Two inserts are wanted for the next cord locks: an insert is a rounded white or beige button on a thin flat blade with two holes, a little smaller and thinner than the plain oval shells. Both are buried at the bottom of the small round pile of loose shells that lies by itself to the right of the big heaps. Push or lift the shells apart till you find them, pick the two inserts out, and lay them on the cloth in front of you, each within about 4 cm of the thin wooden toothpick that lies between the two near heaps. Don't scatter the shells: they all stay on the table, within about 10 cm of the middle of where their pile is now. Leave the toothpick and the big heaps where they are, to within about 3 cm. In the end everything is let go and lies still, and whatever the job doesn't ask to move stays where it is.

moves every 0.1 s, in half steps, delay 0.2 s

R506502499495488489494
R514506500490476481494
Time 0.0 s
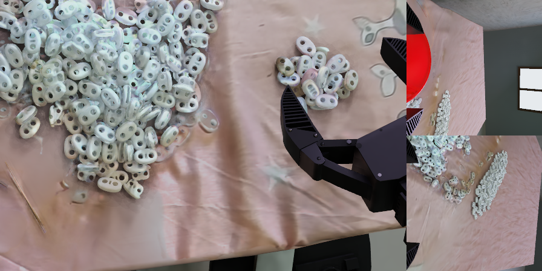C579 R557687271464557573590500544094e569682157 L423654252500526597600499500095e429685131

R526508501488470477482
R530510501488470477485
R536512502489472475476
R534512502490470477483
R534512502488470477476
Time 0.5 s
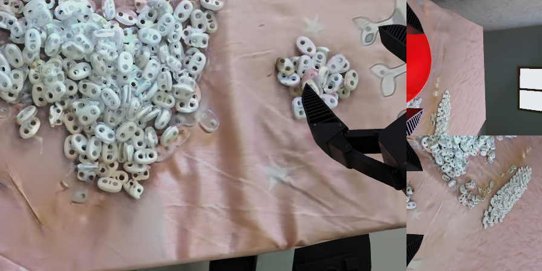C579 R563689270460571557575490566074e586676162 L423654252500526597600499500095e429685131

R538514500488472477483
R536514502488472477476
R534516500488472477483
R534516502488470477477
R532518499488470477483e548444523
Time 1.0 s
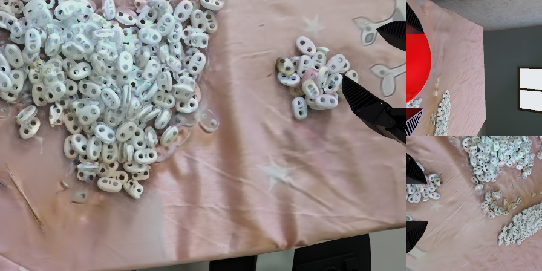C579 R570692270462583541554485583045e600666167 L423654252500526597600499500095e429685131

R532522499488472477476e544442525
R532524501489470475483
R526528501488470477487
R524528501488472477494
R514518500494484485500
